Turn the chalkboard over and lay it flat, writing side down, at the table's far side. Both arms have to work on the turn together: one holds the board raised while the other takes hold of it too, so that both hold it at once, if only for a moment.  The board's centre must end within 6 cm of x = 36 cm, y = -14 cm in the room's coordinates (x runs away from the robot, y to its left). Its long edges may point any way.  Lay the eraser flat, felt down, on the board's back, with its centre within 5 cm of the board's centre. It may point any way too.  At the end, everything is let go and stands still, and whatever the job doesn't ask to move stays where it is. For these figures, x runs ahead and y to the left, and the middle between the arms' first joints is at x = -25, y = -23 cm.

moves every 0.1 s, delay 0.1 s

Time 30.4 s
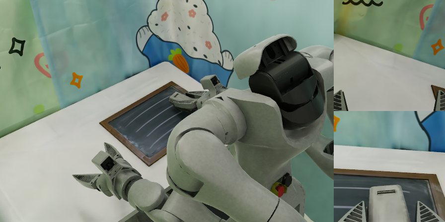C543 R513726514435547559567499574065e617689395 L440705418440540569564472572119e557657305

R520499469500507501490
R520499469500508500490
R519499471499507500490
R512498482499504501490
R509497486500503501490
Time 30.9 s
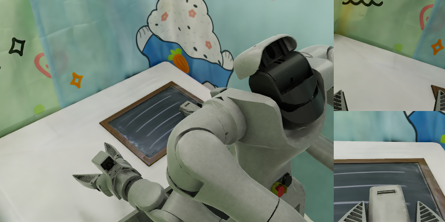C543 R523727500442548566575500566065e623674376 L440705418440540569564472572119e557657305

R508496486501504501490
R508497486500504501490
R507498488
R505497491500502500490
R503496493
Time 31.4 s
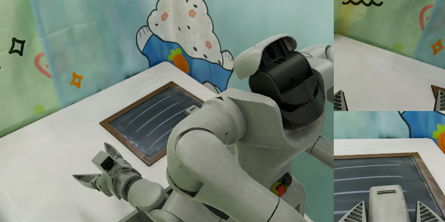C543 R527727494446548569579500562065e626665370 L440705418440540569564472572119e557657305

R501496494501502501490
R501496495
R501497495
R502497495500502501490
R501496496
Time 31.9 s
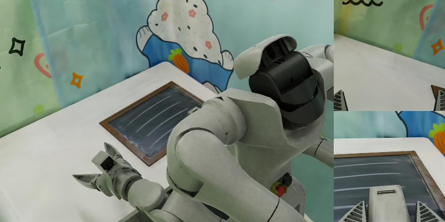C543 R529726491448548571580500560065e627661368 L440705418440540569564472572119e557657305

R499497497
R498496499
R498496500
R498496500
R498496501
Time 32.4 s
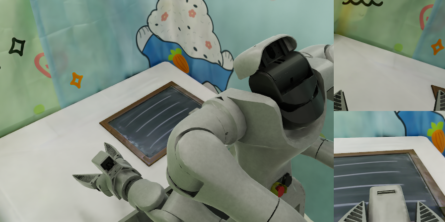C543 R530727490448548571581500559064e628660367 L440705418440540569564472572119e557657305

R498497500
R499497501
R499498501
hold
hold
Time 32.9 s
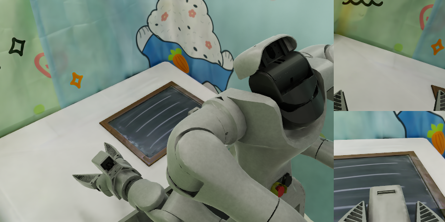C543 R530726491448547571581500559064e627660367 L440705418440540569564472572119e556658305

hold
L500499503501500500500e499502500
L501498510504500499500e496507501
L501495521508500497500e492514502
L502492532512500495500e487521504
L504489541515501494500e482527506
L507487549517501492500e477532508
L509485556518502490500e472536511
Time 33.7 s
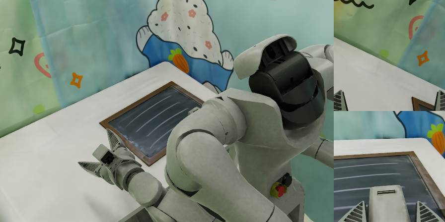C543 R529726491448547571581500559064e627660367 L442702432443531576561454565119e551667308

L512484561519504489500e467539515
L515483565519505487500e463540519
L520484568518506485500e458539522
L525485570516508484500e454538526
L530489570513510484500e450535529
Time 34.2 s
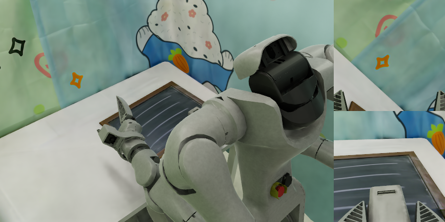C543 R529725491448547571581500559064e627660367 L451695464456518588549423540119e534684316

L534492568510512484500e448531532
L538497565507513484500e446526534
L540501561503514484500e445521536
L541507555500515485500e444515537
L540512548497515487500e445509536
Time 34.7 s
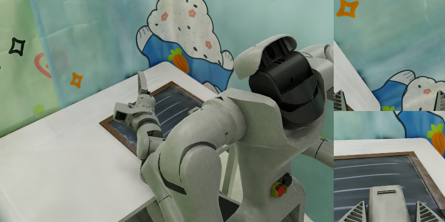C543 R529725491448547571581500559064e627660367 L472695496482516597528406521119e509697331

L537519540494514489500e447504535
L533522533492513491500e449499534
L527525525490512492500e452495532
L520527518489510494500e456492530
L514526513489509496500e461490526
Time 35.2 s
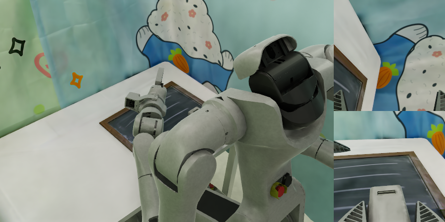C543 R529725491448547571581500559064e627660367 L492706513510529595514405528119e485698347

L509525509489507496500e466489523
L504521505490506497500e472489519
L500517503492504498500e478490515
L500513501494503499500e484492510
L499508500496502500500e490495506
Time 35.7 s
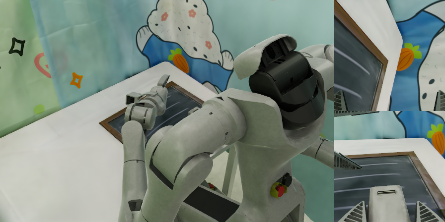C543 R529725491448547571581500559064e627660367 L497717516523543587512410542119e471694357

L498503500e495498503
hold
hold
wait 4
L501507503
L503513506
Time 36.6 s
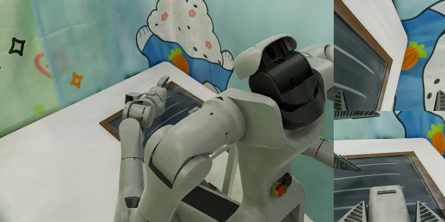C543 R529726491448547571581500559064e627660367 L497719516524546586512411544119e469693358

L502512507
L501509506
L500506505
L499505503
L499504502
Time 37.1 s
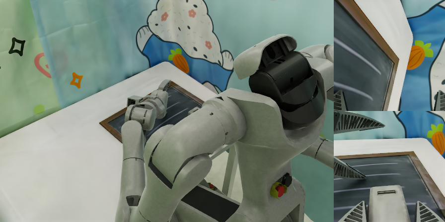C543 R529726491448547571581500559064e627660367 L498724518524546585512411544119e470693360

L499505501
L499503501
L499504500
L499505500
L499505500
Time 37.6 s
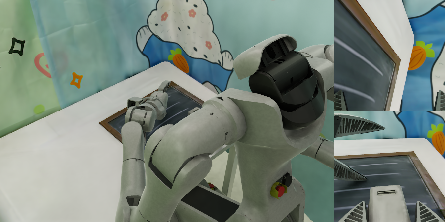C543 R529726491448547571581500559064e627660367 L498726518524545586512411544119e470693360

L499504500
L499504499
L499504499
L499504499
L499504499
L499504499
L499504499
L499504499
L498505497500499500500
L497506494
L494506486499496501500
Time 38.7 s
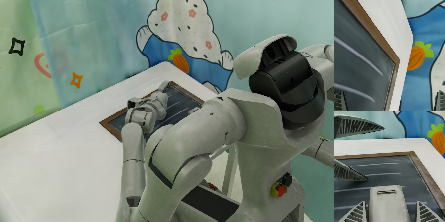C543 R529726491448547571581500559064e627660367 L498726518524544586511410543119e470693358

L491506480499494501500
L489506473499493501500
L487506469499492500500
L487506467499492500500
L487506466499492500500
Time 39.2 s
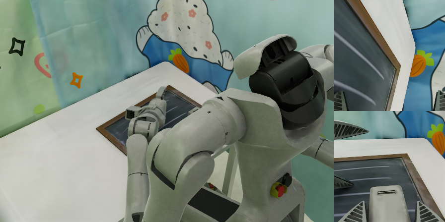C543 R529726491448547571581500559064e627660367 L493726508516544588507410543118e475694347

L487506466499491501500
L487506466498491501500
L488506466498492500500
L487506466499492500500
L487506466499492500500
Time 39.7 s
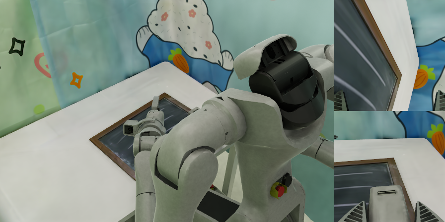C543 R529726491448547571581500559064e627660367 L487726493503544590502410544118e482693330

L488506466499491500500
L488506466499491500500
L488506465498492500500
L487506465498492500500
L487506465499491500500
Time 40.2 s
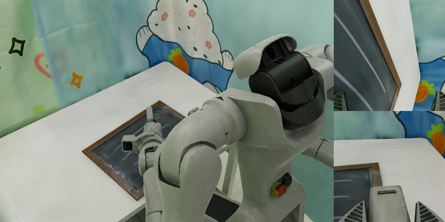C543 R529726491448547571581500559064e627660367 L481726478491544589495410544117e490687315

L488506465499491500500
L488506465498492500500
L488506465498492500500
L487506464498491500500
L487506464498491500500
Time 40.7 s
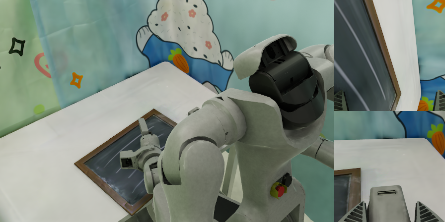C543 R529726491448547571581500559064e627660367 L476726463479544587490410543117e498679303

L487506464498491500500
L488505464499492500500
L487505463499492499500
L488506463498491499500
L489506464498491499500
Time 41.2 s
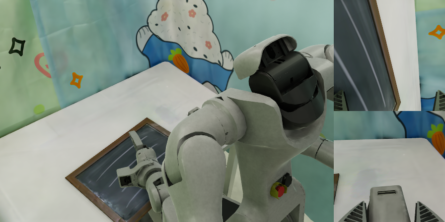C543 R529726491448547571581500559064e627660367 L470726447468544584484410541117e506669293

L488505464498491500500
L487505463498491500500
L487506463498491500500
L487506463499491500500
L487505462499491499500
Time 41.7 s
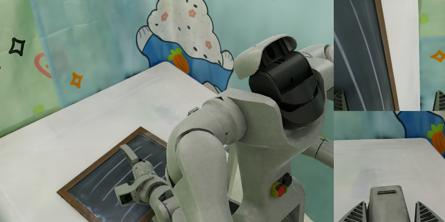C543 R529726491448547571581500559064e627660367 L464726432456544579479410538117e514659286

L487506462498491499500
L490506468498493499500
L491505473498494499500
L500500500500500500500
L500500500500500500500
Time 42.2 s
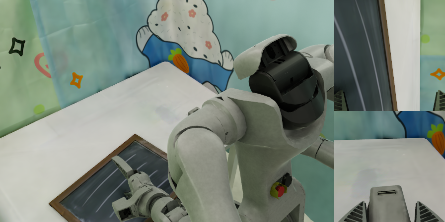C543 R529726491448547571581500559064e627660367 L460726420449544574475410536117e518651283

L500499501
L498499497
hold
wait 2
L498501497
L498502496498500500500
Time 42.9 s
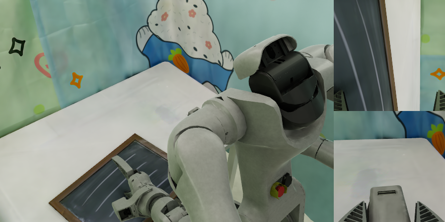C543 R529726491448547571581500559064e627660367 L460726421450544574475410536118e518650283

L497502493
L496502489
L496502486
L496502485
L497502488
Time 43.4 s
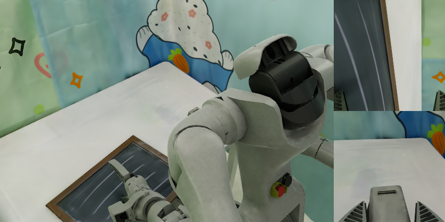C543 R529726491448547571581500559064e627660367 L458726416449545574475411537118e517646281

L499502490
L499494492500500499460
L499487493500500499460
L510485487502500501460
L521489478503500502476
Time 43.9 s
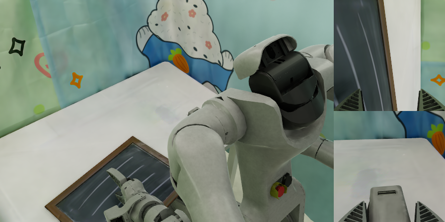C543 R529726491448547571581500559064e627660367 L457723412449545574475411537071e517639279

L518496481502500502483
L521503483501500502500
L527505483502500502500
L531507479503500502500
L519505486
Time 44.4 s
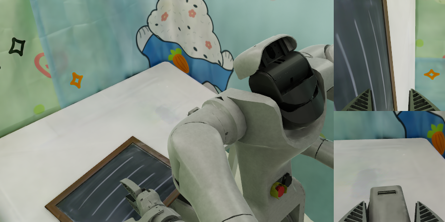C543 R529726491448547571581500559064e627660367 L468722403448539576477408532049e523630278

L520506487501500502500
L527505486503500503500
L531508481503499503500
L518505487
L517505486501500502500
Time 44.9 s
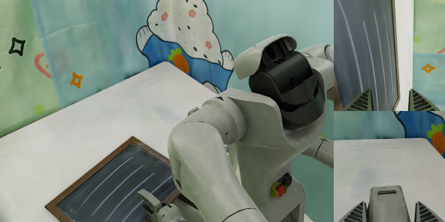C543 R529726491448547571581500559064e627660367 L481725396446534577479406528049e528628279

L524504482502500503500
L528507479502500503500
L518505486e498506500
L512504487501500502500e493506499
L509502487
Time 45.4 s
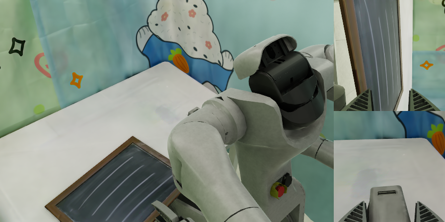C543 R529726491448547571581500559064e627660367 L491728389445531578482405525049e531629280

L510504486
L508503489501500501500
L507502490
L505501493e493505499
L504501495e491506499
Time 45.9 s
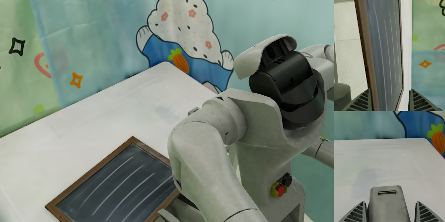C543 R529726491448547571581500559064e627660367 L495729383444529578483404524049e530630280

L502500496
L502500496501500501500
L503500495
L503500495
L502500497e493505499
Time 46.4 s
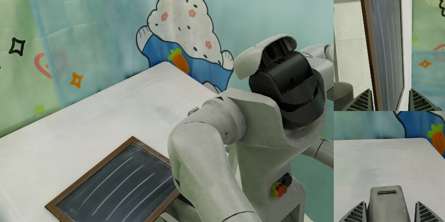C543 R529726491448547571581500559064e627660367 L497730380444528578484404523049e528631279

Le493506499
hold
hold
hold
hold
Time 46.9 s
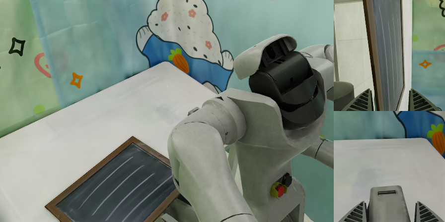C543 R529726491448547571581500559064e627660367 L497730380444528578483404523049e526632279

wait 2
R500510500
R500517500
R500517501
R500508502
R500507502
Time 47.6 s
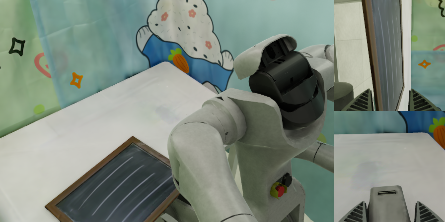C543 R529731490448548571581500559064e627661368 L497730380444528578484404523049e526632279

R501507502
R501508502
R500506503
R500505503
R500504502
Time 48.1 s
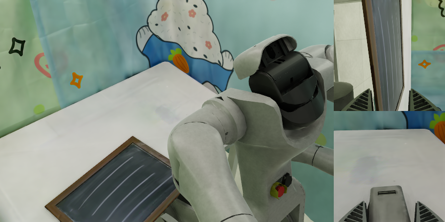C543 R529736490448548571581500559064e626663368 L497730380444528578484404523049e526632279

R501504502
R501504502
R501502503
R501501502
R501501501
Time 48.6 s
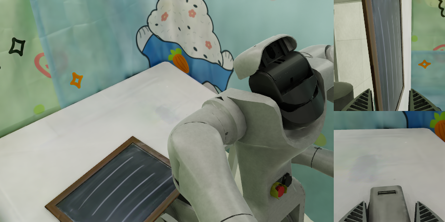C543 R529737490448547571581500559064e626664369 L497730380444528578484404523049e526632279

R502501501500500500540
R502501501500500500540
R501501501500500500540
R500500501500500500526
R500499501500500500517
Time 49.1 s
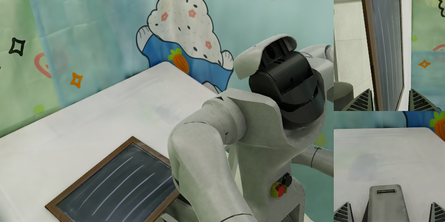C543 R529738490448547571581500559107e626664369 L497730380444528578484404523049e526632279

R500499501500500500508
hold
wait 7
R503491495501500501500 L494511508505500503500
R506481491 L487522515509499506500
R505485492 L488517514507499505500
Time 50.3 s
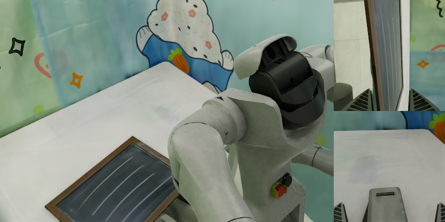C543 R530735490448546572581500559118e627662368 L496733381443524579486403519049e526637280

R506481489503500502500 L486513519507499505500
R507476487504500503500 L484514522508500505500
R507475485504500503500 L482514523508500505500
R504485489 L489508515505500503500
R502487492502500501500 L492503513504500502500
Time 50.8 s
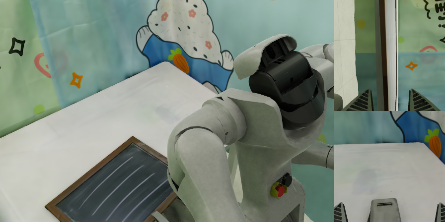C543 R533725486447541574581500558118e631653365 L489740389441509580495400508049e526656287

R501484494502500501500 L491501514503500502500
R501484495503499502500 L491501514503500502500
R501487495502499502500 L493501512503500501500
R502490496 L495501510503500501500
R502491497501500501500 L496500508
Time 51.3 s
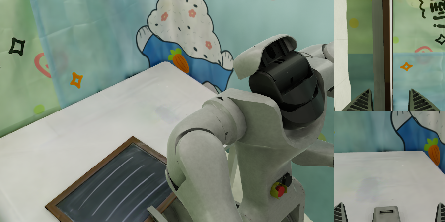C543 R534719484445537575581500559118e634648365 L485741395441504581498400503049e525662290

R501492497 L496500506
R501494497502500501500 L497500505501500501500
R501493498 L497501506
R500494497 L497501506502500501500
R500494497 L498500505
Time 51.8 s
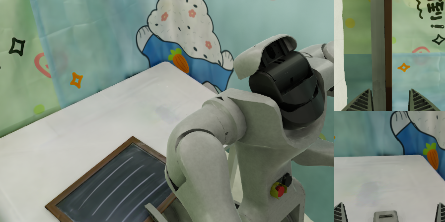C543 R535716484445535576581500559118e635646364 L483741397441501581500400501049e525665291

R500497497 L499500503501500500460e506501502
R499499497 L500500502500500499460e506499501
R499499498 L503500501500501499469
R499499498 L503500501500501500491
R499499498 L503500502500501500491
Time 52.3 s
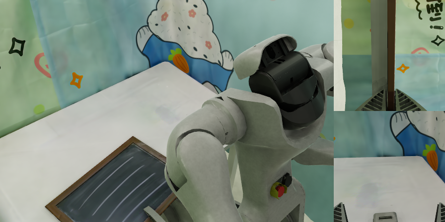C543 R535715484445535576581500559118e635645364 L482741398440500580500400500009e526665292

R499499498 L502499502500501500491
L501499502
hold
hold
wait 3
L500485500498500503491
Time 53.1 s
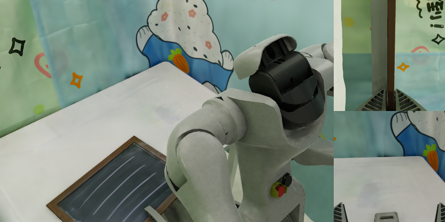C543 R535715483445535576581500559118e635644364 L482741398441500581500400500009e526665292

L500470500496500506491
L491460509493499511491
L481459519490499514491
L474459524489499516491
L474461525489499517491
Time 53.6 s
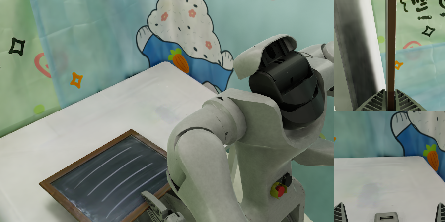C543 R535715483445535576581500559118e635644364 L479726405442501581516402512009e528658288

L474463525489499517491
L474464524489498517491
L475466523489498517491
L475468523489499517491
L475469523490499516491
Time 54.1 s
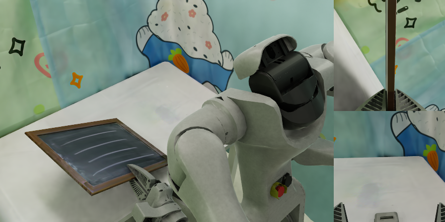C543 R535715483445535576581500559118e635644364 L467710418442501581543416532009e528656287

L478471523490499516491
L480474523489499516491
L480475523489499516491
L482476523490499516491
L484477523490499517491
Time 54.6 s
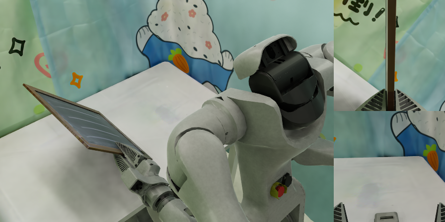C543 R535715483445535576581500559118e635644364 L458698429441502581564440548009e527659289

L486479523490499517491
L487480522490499516491
L488482522490499516491e489517509
L489484522489499516491e486518509
L492486523489500516491
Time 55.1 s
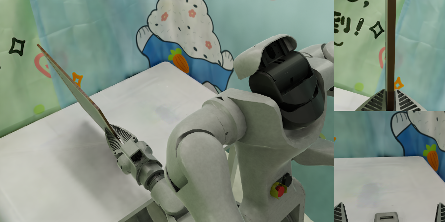C543 R535715483445535576581500559118e635644364 L452690440440501580577472558009e525667293

L493488523490500516491
L495492522490500516491
L496494521490500516491
L496496520490499516491
L496498520489499517491
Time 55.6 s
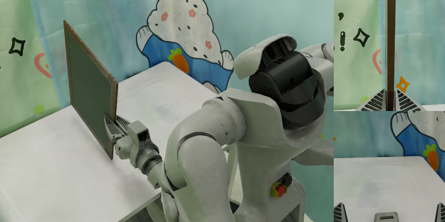C543 R535715483445535576581500559118e635644364 L451688451440501580580507560009e519676299

L497502519489500517491
L498506517489500516491
L499509516489500516491
L499511515489499516491
L499513514489499516491
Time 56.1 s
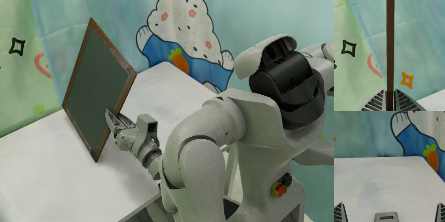C543 R535715483445535576581500559118e635644364 L450692459440501580573542554009e512683306

L499515513489500516491e478511515
L500514512489500516491e477510513
L500513511489500517491
L499512508489500517491
L499512506490500515491
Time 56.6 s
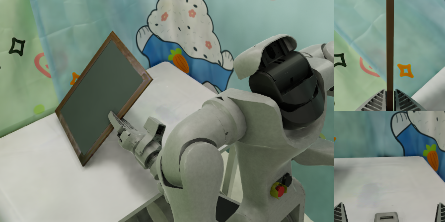C543 R535715483445535576581500559118e635644364 L451700465439501580557570542009e504688312

L499508504493500510491
L500507503496500507491
L500506502497500506491
L500506502497500505491
L499503502497500505491
